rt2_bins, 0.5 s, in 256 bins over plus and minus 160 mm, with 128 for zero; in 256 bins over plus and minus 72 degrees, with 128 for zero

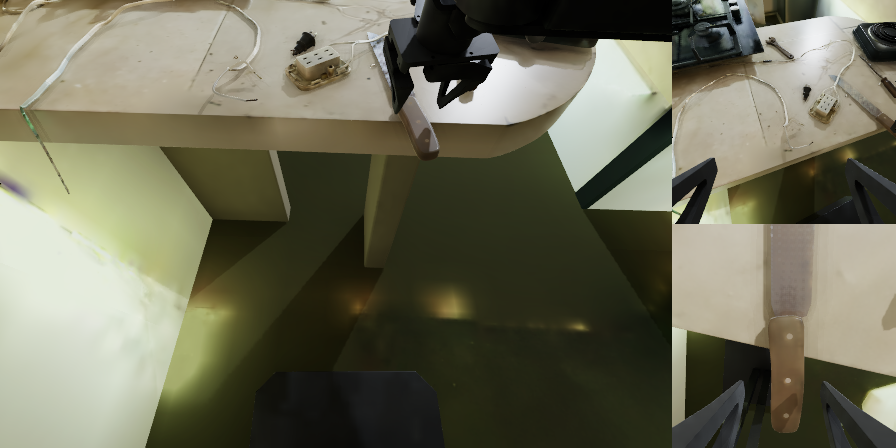R 555 -84 47, 15 3 -99, 17 -99 -1, 59. L 538 263 266, 76 -32 -57, -38 -92 0, 99. Base. Camera 216 24 304, 51 1 -86, 0 -100 -1

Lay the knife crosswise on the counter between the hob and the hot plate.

0 128 128 128 128 128 128 107 128 128 128 128 128 128 2 148 130 128
